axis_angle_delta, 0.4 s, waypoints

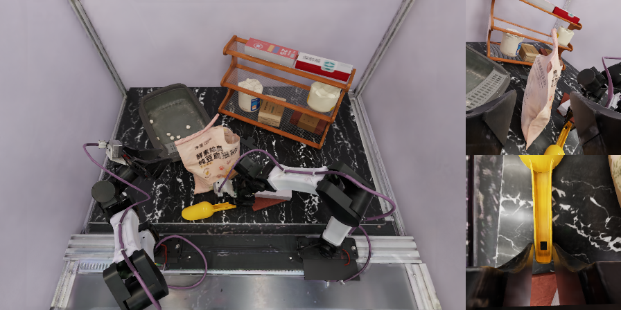R 157 8 26, -16 57 -80, 98 22 -4, 22. L 229 246 264, 73 -66 18, -67 -63 41, 74. Camera -174 4 948, 51 2 -86, 1 -100 -2

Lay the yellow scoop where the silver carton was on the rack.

right position: 1.5 -4.1 16.7; rotation: 0.85 -0.27 -0.46 16.1; gripper: 0.0
left position: 0.0 0.0 0.0; gripper: 7.4
